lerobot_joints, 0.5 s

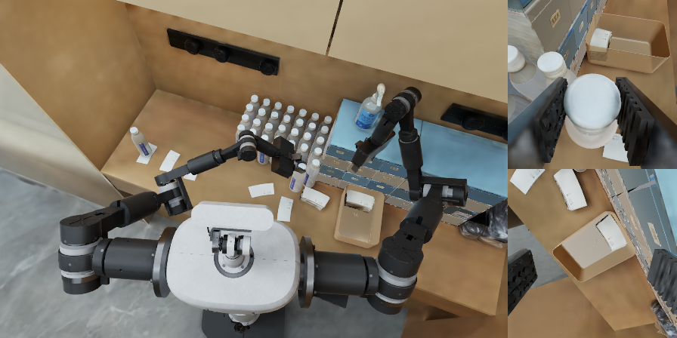R joints -33 53 72 -109 75 145 5, 424 -418 359, -4 1 -100, 67 -74 -3, 80. L joints -128 -108 154 -83 -44 64 17, 453 -211 246, -2 -78 -63, -100 2 1, 31. Camera -155 -48 1346, 47 2 -88, 7 -100 1
{"right_j1.pos": -33.4, "right_j2.pos": 52.8, "right_j3.pos": 72.4, "right_j4.pos": -108.7, "right_j5.pos": 74.7, "right_j6.pos": 144.5, "right_j7.pos": 4.8, "right_grip.pos": 100, "left_j1.pos": -128.3, "left_j2.pos": -108.1, "left_j3.pos": 154.3, "left_j4.pos": -82.8, "left_j5.pos": -43.9, "left_j6.pos": 64.0, "left_j7.pos": 16.5, "left_grip.pos": 39}

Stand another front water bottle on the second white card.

{"right_j1.pos": -33.6, "right_j2.pos": 52.5, "right_j3.pos": 72.6, "right_j4.pos": -108.9, "right_j5.pos": 74.9, "right_j6.pos": 144.5, "right_j7.pos": 4.7, "right_grip.pos": 100, "left_j1.pos": -128.2, "left_j2.pos": -106.7, "left_j3.pos": 155.1, "left_j4.pos": -88.7, "left_j5.pos": -42.5, "left_j6.pos": 66.4, "left_j7.pos": 12.5, "left_grip.pos": 25}
